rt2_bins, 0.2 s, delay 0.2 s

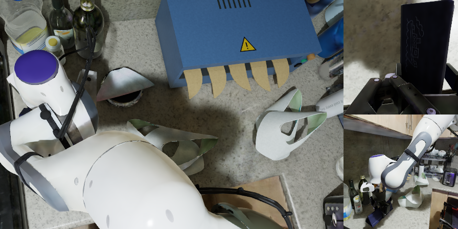R 530 311 91, 0 2 -100, -100 1 0, 63. Camera 301 203 953, 27 -23 -94, -6 -97 22

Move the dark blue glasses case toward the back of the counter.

0 145 134 118 129 128 139 189
